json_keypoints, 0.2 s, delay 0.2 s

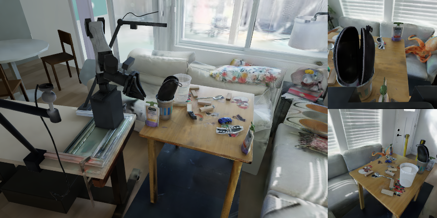R 343 -214 149, 93 9 -36, 11 -99 2, 27. Camera 687 -1005 629, -25 81 -54, 96 29 0
{"arm": {"points": [231.7, -224.7, 191.4, 340.8, -190.5, 148.2, 345.9, -236.9, 149.4]}}

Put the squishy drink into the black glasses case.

{"arm": {"points": [248.5, -222.5, 175.5, 356.9, -190.1, 129.2, 360.4, -236.5, 128.3]}}
